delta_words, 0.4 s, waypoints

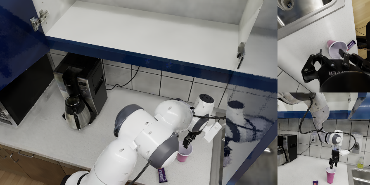R 275 1144 631, -8 99 -10, -64 -12 -76, 75. Camera 1270, 0 76 66, 100 0 0

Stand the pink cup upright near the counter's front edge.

R left 2 up 6 away 7 tipnear 1 tipleft 1 open 1
